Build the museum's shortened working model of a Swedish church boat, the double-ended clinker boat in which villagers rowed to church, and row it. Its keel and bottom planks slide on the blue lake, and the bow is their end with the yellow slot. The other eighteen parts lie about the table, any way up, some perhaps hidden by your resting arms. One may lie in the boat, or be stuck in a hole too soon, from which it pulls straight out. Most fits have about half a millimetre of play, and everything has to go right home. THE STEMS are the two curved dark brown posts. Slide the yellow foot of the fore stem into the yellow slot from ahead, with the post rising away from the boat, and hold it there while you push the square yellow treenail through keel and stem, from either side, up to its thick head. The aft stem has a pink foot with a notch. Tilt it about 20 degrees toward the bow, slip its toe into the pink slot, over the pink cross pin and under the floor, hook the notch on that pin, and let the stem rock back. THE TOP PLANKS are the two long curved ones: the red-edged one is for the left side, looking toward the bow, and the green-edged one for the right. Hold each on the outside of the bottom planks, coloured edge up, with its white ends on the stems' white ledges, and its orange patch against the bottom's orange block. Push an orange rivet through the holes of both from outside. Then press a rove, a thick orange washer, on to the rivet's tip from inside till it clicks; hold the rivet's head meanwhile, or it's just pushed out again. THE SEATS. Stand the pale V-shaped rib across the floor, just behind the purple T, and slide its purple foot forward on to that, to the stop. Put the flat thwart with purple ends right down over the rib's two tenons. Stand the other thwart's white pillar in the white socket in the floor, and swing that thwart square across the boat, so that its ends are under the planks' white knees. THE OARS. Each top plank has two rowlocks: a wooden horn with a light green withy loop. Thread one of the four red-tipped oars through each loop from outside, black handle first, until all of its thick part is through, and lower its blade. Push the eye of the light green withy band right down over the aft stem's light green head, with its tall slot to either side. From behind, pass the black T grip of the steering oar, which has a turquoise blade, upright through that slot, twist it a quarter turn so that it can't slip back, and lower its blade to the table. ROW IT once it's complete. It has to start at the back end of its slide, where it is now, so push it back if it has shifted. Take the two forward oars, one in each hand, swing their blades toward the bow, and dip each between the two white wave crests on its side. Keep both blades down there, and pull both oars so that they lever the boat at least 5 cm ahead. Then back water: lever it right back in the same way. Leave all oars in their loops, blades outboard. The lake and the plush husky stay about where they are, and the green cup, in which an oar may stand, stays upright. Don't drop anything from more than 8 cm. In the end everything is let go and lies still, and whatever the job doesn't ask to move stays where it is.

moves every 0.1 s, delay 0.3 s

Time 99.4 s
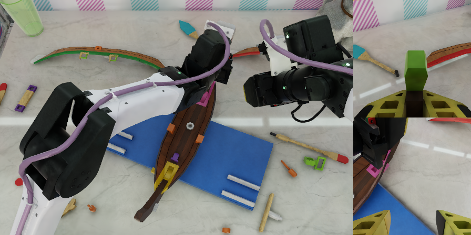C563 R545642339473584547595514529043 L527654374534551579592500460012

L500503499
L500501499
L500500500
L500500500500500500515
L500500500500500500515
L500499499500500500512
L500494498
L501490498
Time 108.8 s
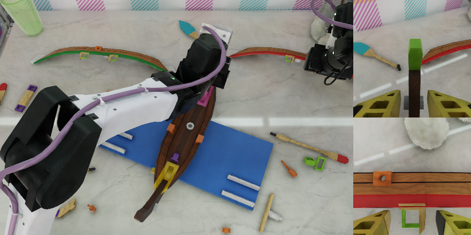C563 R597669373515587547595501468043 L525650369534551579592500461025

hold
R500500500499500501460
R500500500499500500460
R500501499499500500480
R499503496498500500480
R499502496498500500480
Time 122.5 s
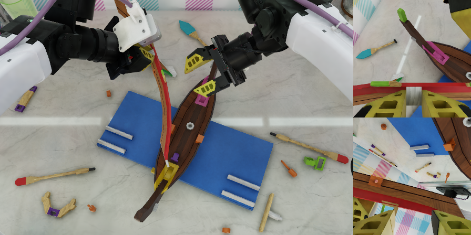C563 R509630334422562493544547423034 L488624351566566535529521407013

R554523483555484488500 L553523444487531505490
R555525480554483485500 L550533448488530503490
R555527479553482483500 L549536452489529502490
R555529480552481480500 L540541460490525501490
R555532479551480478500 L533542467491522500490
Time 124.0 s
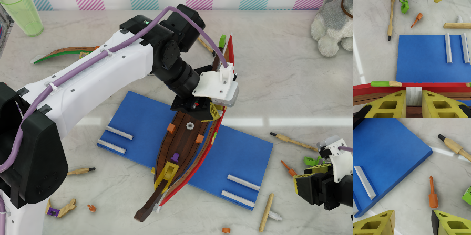C563 R568667298449570549583528548034 L522644325563575478463505407014

R506508506509498489500 L502507489494502500490
R506505506507499492500 L501506491495501501490
R506504505506501493500 L500503494497501501490
R506504504505501494500 L499501497
R505505503504501494500 L498500498
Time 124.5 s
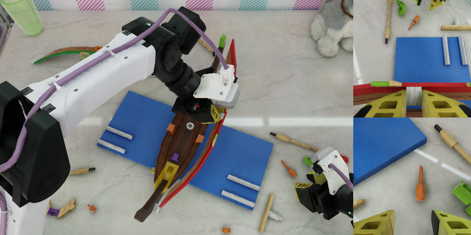C563 R570672297455571554582509557034 L523645323564573475461503408014

R505504503504501495500 L498500499
R504503503504501495500 L498500499
R504500504503501497500
R502499503502501498500
R501500502
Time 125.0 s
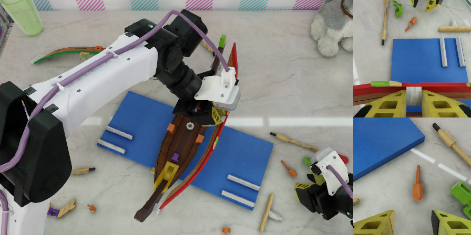C563 R571673298457572555582505557034 L523645322563573474460501408014

hold
hold
hold
hold
hold
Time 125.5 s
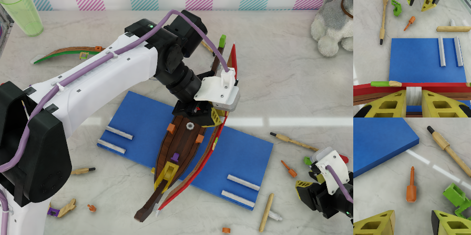C563 R572673299460571558582501557034 L523645322563573473460500408014

hold
R499501508502504500500
R499503516504507500500
R500502521505510500500
R504499522506510500500
R503500516504507499500
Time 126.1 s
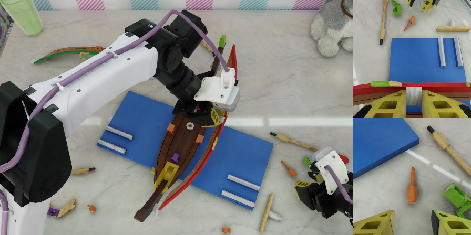C563 R571674299460571558583501556034 L523645322563573473460500408014

R502501510502504499500
R500503506501501499500
R499505503500500500500
R498506501499499500500
R497505500499498500500
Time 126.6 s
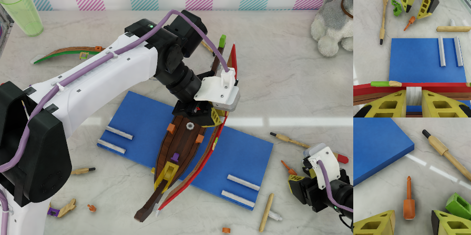C563 R570676303463570561586500551034 L523645322563573473460500408014

R497504501
R499502502
R500501502
R501499503
R501499502
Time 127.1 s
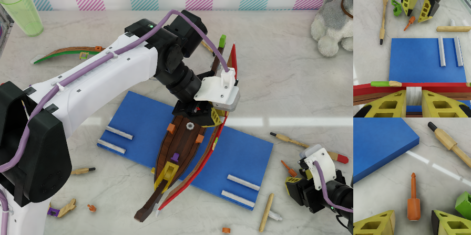C563 R568679302462571559585502552034 L523645322563573473460500408014

R501500502
hold
hold
hold
hold
hold
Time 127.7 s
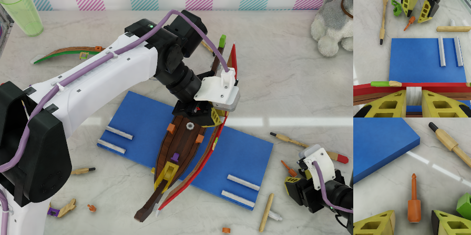C563 R568679302462571559585502553034 L523645322563573473460500408014

hold
R500500500499500499465
R500500500499500499465
R500500500499500499487
R500500500499500500490
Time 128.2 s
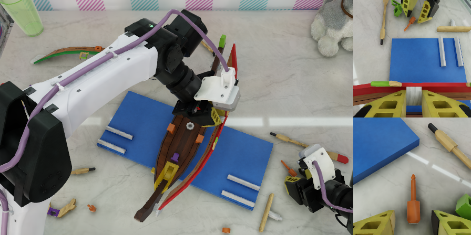C563 R568679303462571559585502553023 L523645322563573473460501408014

R500500500499500500490
R500499500500500500490
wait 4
R497495489494498501490 L502507502501500499490
R494491477488496501490 L503513505502500498490
R489473476482488505490 L503522504
R484459479478481508490 L501532501
R476445486473474514490 L499533497498500501490
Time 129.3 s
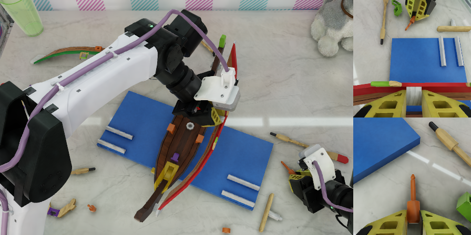C563 R568678302462572558585503553010 L523645322563573474460501408014

R468441486470471520490 L498529496
R463443488469471525490 L499519498
R461443488469473529490 L499513498
R461449493472477532490 L500509499
R462456496474481533490 L499509498
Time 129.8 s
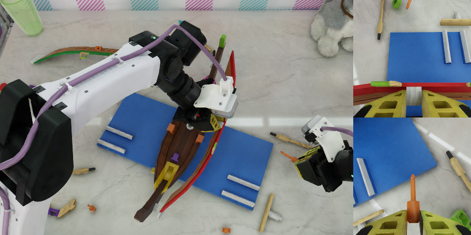C563 R564659304447580529570523567010 L523652322563573473460501408014

R468473496478487530490 L499509497
R474484497481491527490 L498510497
R482494496485496521490 L499508498
R488500497487499516490 L500504499
R491497496491501512490
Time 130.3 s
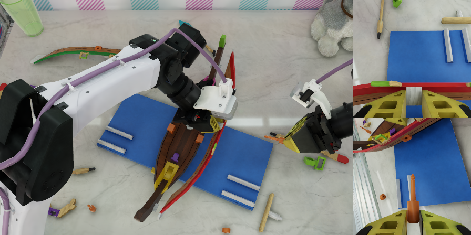C563 R554647310424564491541558571010 L523654322563573474460502408014

R492493496493502510490
R493490497495502509490
R494490496494502509490
R494490496494502508490
R494491497494502508490
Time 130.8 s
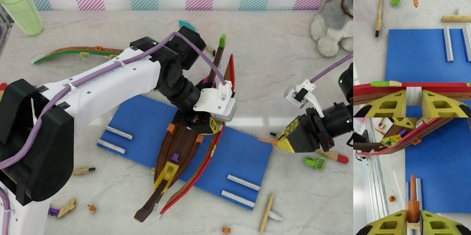C563 R552650310419556483532567567011 L523655322563573474460502408014

R495492498495502507490
R497493499496502505490
R498495499498502503490
R499497499
hold
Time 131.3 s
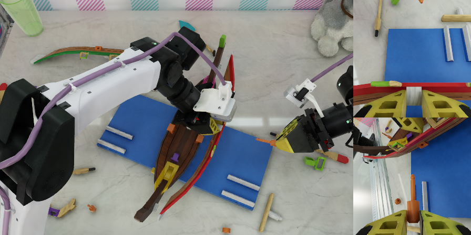C563 R550648309416551482528571565011 L523655322563573474460501408014

hold
hold
hold
L496501501
L493503503
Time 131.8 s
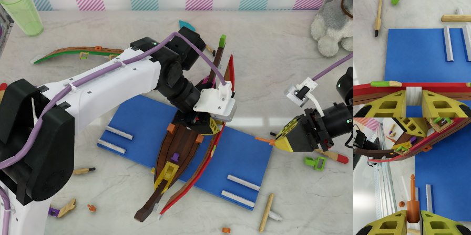C563 R550647309414548482527572564011 L523655322563573474460501408014

L492503504
L492503504
L492502505500500500490
L492502504
L492503504
L493502502
L495501501
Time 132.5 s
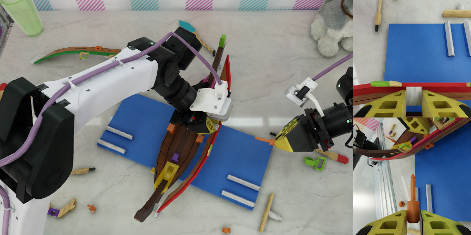C563 R550647309414548482527572564011 L521657323563573474461501408014

L497500499
L498499499
L498499499
L498499499
L498499499
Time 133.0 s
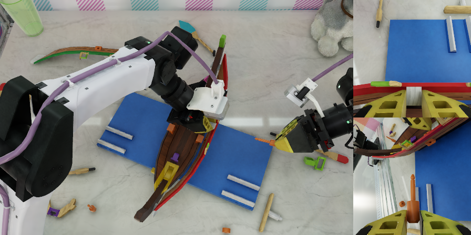C563 R550647308414548482527573563011 L520657324563573474461502408014

L498499499
hold
hold
hold
L499499498499500501490
